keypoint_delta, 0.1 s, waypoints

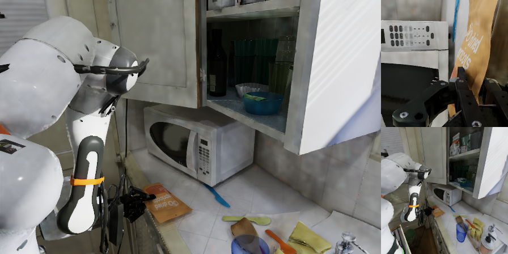R -152 563 744, 80 17 57, -14 98 -10, 17. Camera 605, -1 36 93, 100 2 0

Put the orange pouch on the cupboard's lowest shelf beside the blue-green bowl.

R508483504497517498502483502
